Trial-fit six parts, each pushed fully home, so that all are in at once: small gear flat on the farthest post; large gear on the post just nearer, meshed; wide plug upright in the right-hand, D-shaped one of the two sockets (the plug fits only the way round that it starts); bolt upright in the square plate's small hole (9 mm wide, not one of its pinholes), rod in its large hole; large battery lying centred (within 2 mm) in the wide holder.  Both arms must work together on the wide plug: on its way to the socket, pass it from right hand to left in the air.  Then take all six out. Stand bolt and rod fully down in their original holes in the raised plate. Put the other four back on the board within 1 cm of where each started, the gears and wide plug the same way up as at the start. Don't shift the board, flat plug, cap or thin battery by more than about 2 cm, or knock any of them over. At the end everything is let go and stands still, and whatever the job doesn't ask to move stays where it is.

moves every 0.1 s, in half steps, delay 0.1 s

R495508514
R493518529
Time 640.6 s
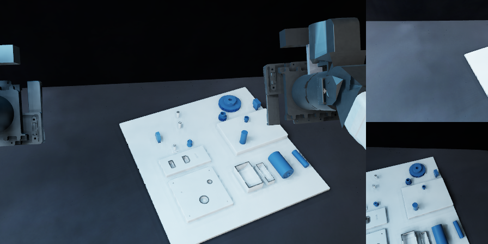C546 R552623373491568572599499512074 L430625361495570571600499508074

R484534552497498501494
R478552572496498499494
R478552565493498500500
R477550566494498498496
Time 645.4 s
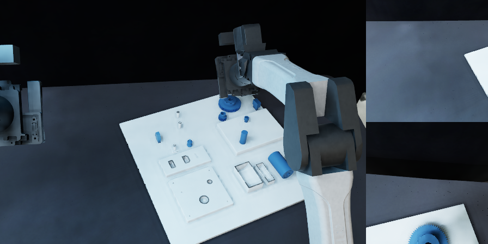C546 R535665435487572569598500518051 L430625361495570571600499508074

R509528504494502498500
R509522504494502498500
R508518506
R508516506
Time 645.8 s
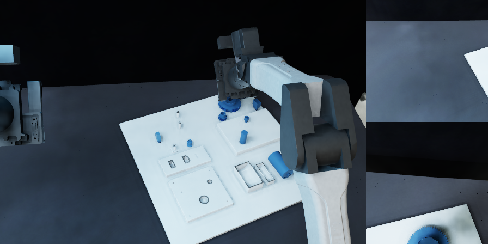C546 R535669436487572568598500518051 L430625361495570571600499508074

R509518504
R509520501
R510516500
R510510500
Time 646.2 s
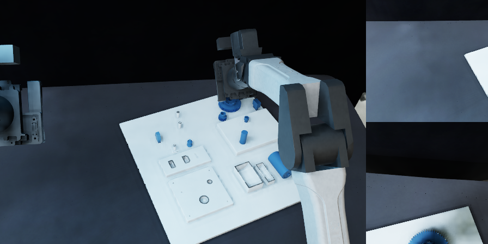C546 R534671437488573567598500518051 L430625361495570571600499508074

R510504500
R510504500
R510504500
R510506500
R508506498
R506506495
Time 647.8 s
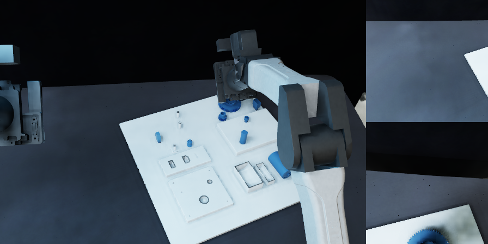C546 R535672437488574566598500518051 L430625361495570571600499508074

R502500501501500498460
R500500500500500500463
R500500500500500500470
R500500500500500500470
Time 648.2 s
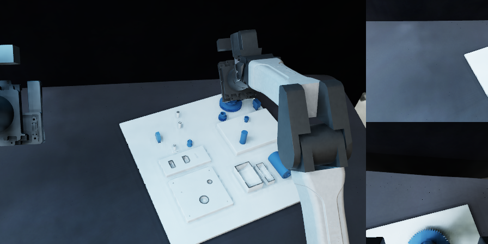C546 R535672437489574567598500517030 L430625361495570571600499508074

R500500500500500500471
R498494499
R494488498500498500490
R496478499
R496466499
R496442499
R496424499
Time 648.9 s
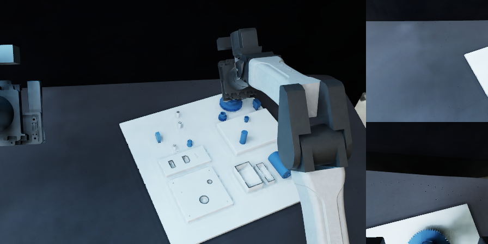C546 R535670436489574566598500517030 L430625361495570571600499508074

R472416484503494502490
R450412466506488502490
R429430447508484503490
R410432437511478505490
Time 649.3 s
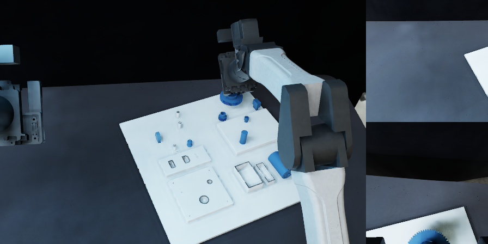C546 R534665435488575565598500518030 L430625361495570571600499508074

R401434440515476506490
R399434456522478507490
R403436465525478510490
R408436469527480511490
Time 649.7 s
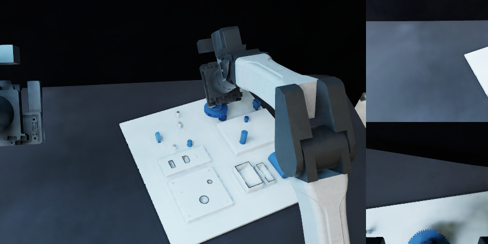C546 R522665423483577561596500528030 L430625361495570571600499508074

R406436468528478512490
R408434471528480512490
R413432475528482512490
R432430490525486512490
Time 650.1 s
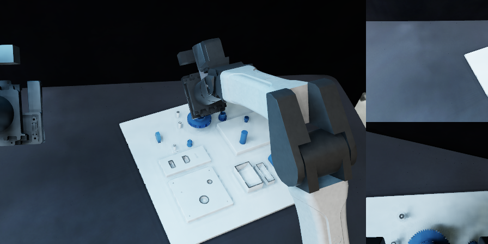C546 R511666415476576561593500536030 L430625361495570571600499508074

R447444496524490511490
R461454500524492511490
R467464499519492511490
R463464497519492511490
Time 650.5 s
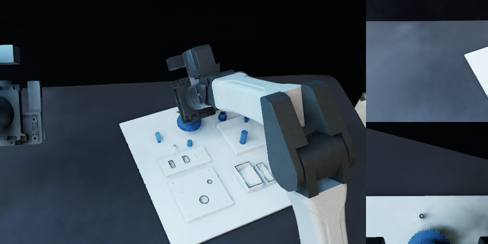C546 R506667413473573563592500540030 L430625361495570571600499508074

R462464496518492510490
R465464495516492508490
R470470494513494506490
R473476494510494507490
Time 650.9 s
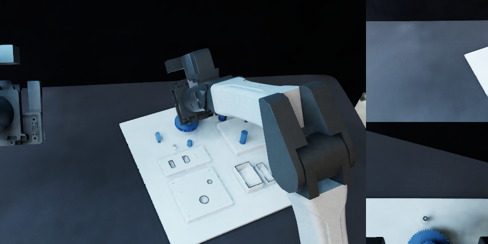C546 R504667414471570565591499541030 L430625361495570571600499508074

R476482493510494507490
R477486494510494507490
R477486491508494506490
R478486490507494504490
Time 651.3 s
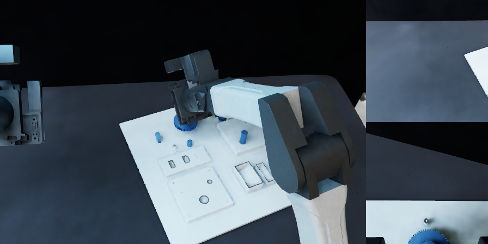C546 R504667414471569566591499541030 L430625361495570571600499508074

R479486488505494503490
R479486488505494503490
R479486488505494503490
R481488489505494503490
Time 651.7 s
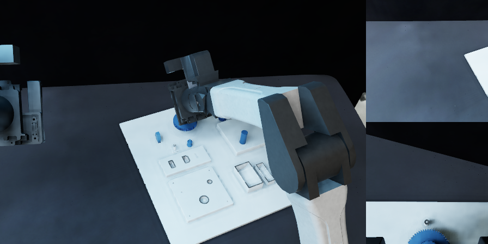C546 R504667414470568567591499541030 L430625361495570571600499508074

R485488490503496502490
R488488492
R494488498
R499488502
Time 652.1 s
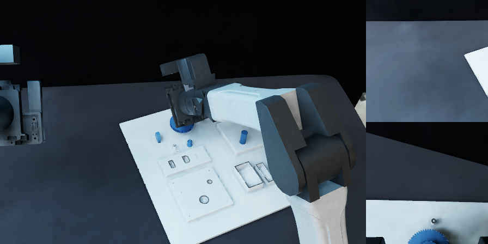C546 R501667413469567567590499543030 L430625361495570571600499508074

R502488504
R505488503
R505488503
R505488503
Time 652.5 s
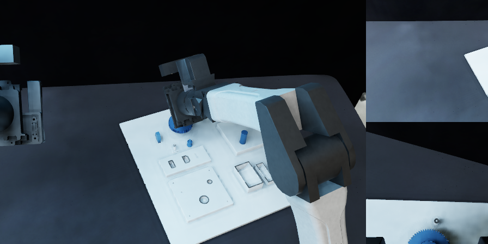C546 R501667412468567567590499543030 L430625361495570571600499508074

R505492503
R505498503
hold
hold
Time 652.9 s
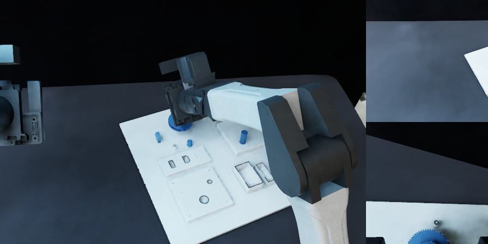C546 R501665413468566568590499543030 L430625361495570571600499508074

R502506501
R501512503
R501514503
R499516502
R499518504
R498518506
R498520506
R497522508
R497524508
R496526509
R496526509
R496526509
R496524509
R496526509
R496524509
R497522508
R498514506
R498506503
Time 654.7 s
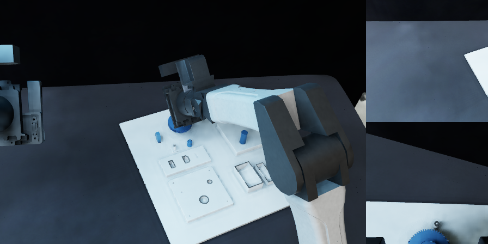C546 R500668413468566568590499543030 L430625361495570571600499508074

hold
hold
R501496503
R502496501
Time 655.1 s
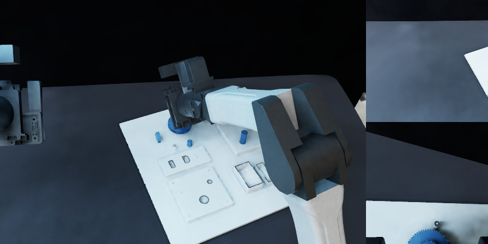C546 R500669414468566568590499543030 L430625361495570571600499508074

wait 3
R501504498
R501510498
R501514498
R501518498
R501522498
R501524498
R501520498
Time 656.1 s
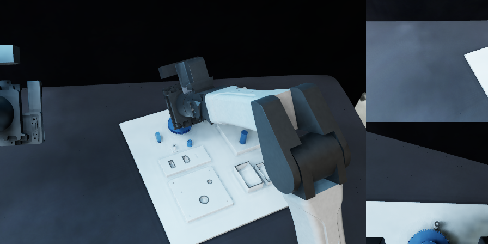C546 R500670414468567568590499543030 L430625361495570571600499508074

R501518498
R501514498
R501514498
R501514498
R501514498
R501514498
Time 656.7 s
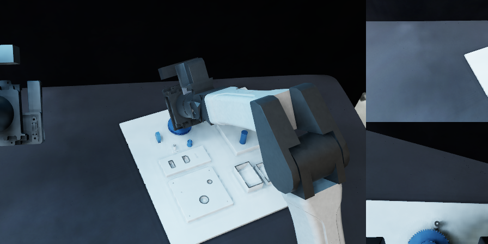C546 R500670414468567567590499543030 L430625361495570571600499508074

R501512498
R501508498
R501508498
R501508498
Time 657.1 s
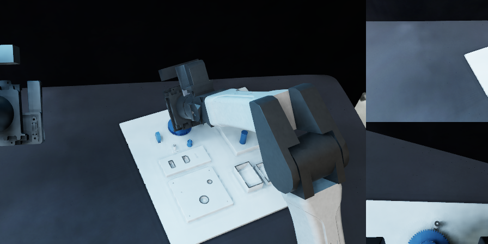C546 R500671414468566568590499543030 L430625361495570571600499508074

R502508497
R502508497
R502506497
R502506497
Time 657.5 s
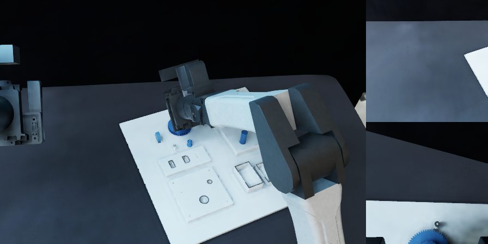C546 R500671414468565568590499543030 L430625361495570571600499508074

R502506497
R502506497
R502506497
R502506497
R501500498
R500496500500500500490
R500496500500500500515
R500494500500500500515
R500494500500500500514
R500490500
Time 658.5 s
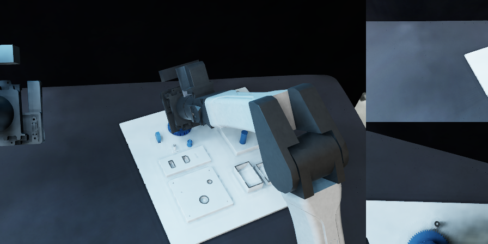C546 R500672414468565568590499543044 L430625361495570571600499508074

R500486500
R500486500
R500478500
R498470499
R503442499
R508416498
R537410496495508497496
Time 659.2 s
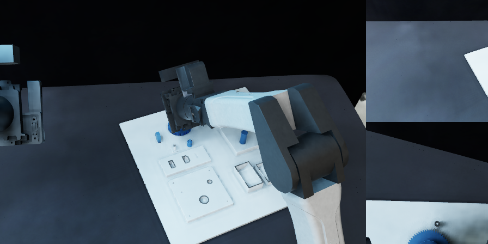C546 R500672414468566568590499543042 L430625361495570571600499508074

R565408496492514497500
R581408495492518497500
R600412495493522496500
R613418501495526494495
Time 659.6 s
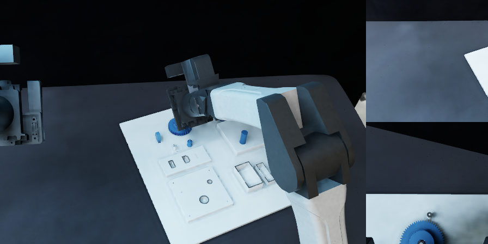C546 R506670412470571564591502540039 L430625361495570571600499508074

R602424499497524493495
R568428493499516494500
R551432489501512496500
R544434489502510497500
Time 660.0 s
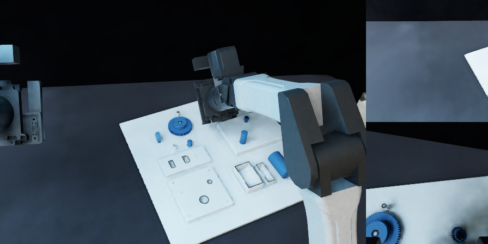C546 R520668414479575563595501530033 L430625361495570571600499508074

R546436490502510497500
R548438489502510497500
R542442488502508497500
R532444485502506497500
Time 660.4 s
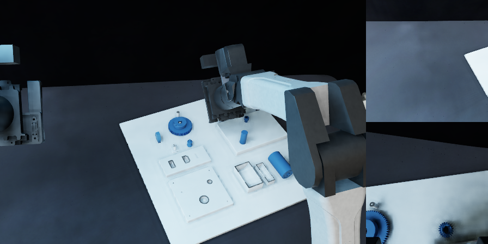C546 R525668414482576563596501527033 L430625361495570571600499508074

R527446485
R527448485
R530448484502504497500
R532446485
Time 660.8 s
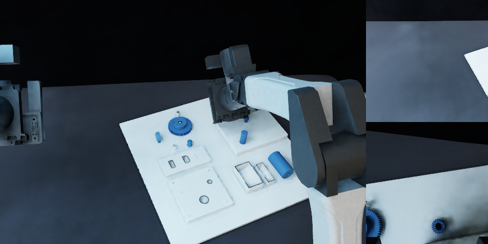C546 R528668414483577562597501525033 L430625361495570571600499508074

R525442488
R518442488
R512442489
R511442488
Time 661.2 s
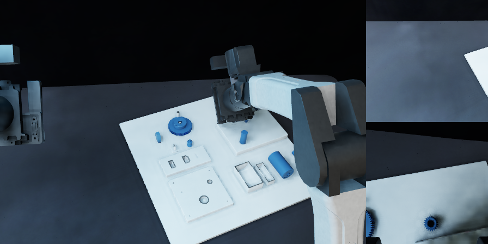C546 R530669413484577562597501523033 L430625361495570571600499508074

R511442488
R511442488
R508444491
R508458496
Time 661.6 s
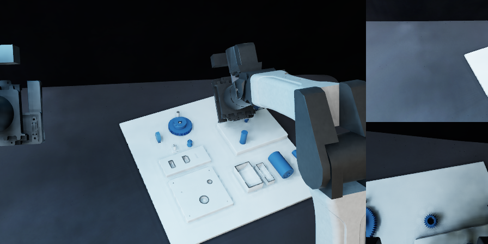C546 R530665412484577562597501523033 L430625361495570571600499508074

R507480497
R506498499
R503506499
R502504501
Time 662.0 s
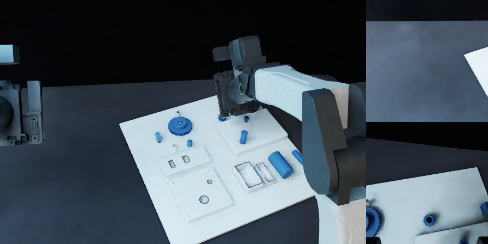C546 R531661412484576563597500524033 L430625361495570571600499508074

R501502506
R501502506
R499502504
R499502504
R499502504
R499502504
R498502503
R496508517
R493514529
R489524545
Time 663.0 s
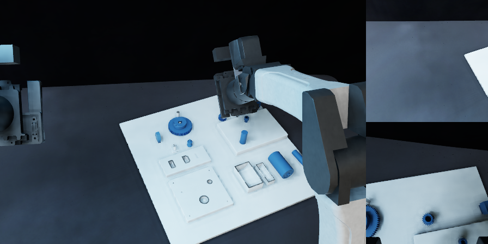C546 R531661412485576564597500524033 L430625361495570571600499508074

R488536550
R492540536
R493542524
R495538518
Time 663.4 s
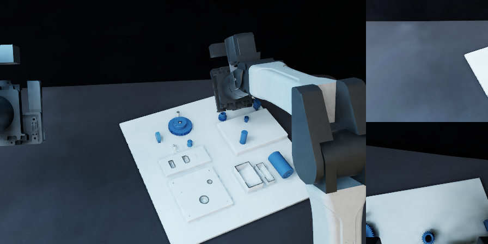C546 R529664419485575564597500524033 L430625361495570571600499508074

R495534521
R495532521
R495528518
R495526521
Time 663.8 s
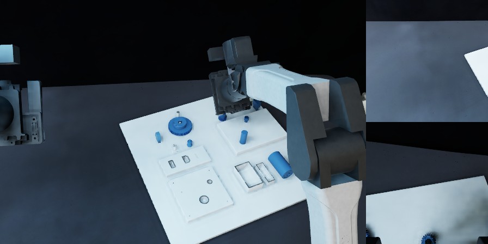C546 R529668420485577562597500524033 L430625361495570571600499508074

R494524523
R493524524
R494522523
R495516521
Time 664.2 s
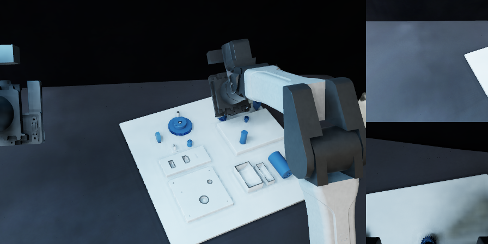C546 R529670420485577562597500524033 L430625361495570571600499508074

R495512521
R495508521
R495508521
R495510518
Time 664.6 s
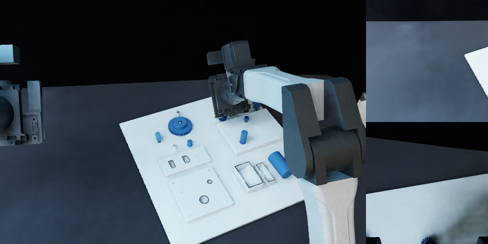C546 R529671421485577562597500524033 L430625361495570571600499508074

R495510518
R495510514
R499506509
R498498506
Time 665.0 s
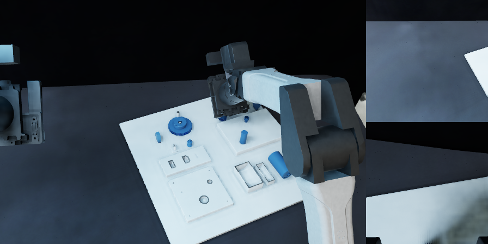C546 R529672422485576563597500524033 L430625361495570571600499508074

R499496504
hold
hold
hold
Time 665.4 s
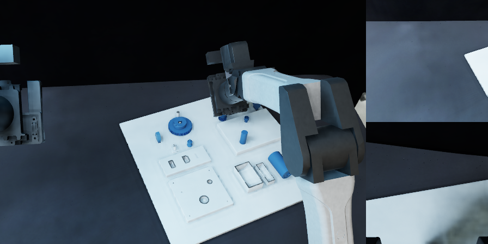C546 R528672423485576564597500524033 L430625361495570571600499508074

hold
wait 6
R499502497498500499466
R499500497500500500466
R499500497499500502480
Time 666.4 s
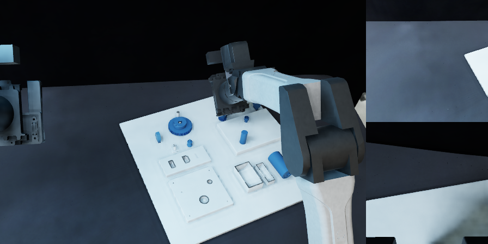C546 R528672423485576564597500524016 L430625361495570571600499508074

R499502497498500499488
R499502497498500499488
R499502497497500501488
R501494498500500500490
R502488501
R501478498
R501468498
R502448494
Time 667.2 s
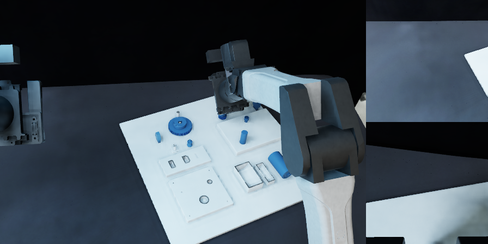C546 R528671424485575564597500524012 L430625361495570571600499508074

R503432492
R478420490500498500490
R451414486504496501490
R425434483506492502490
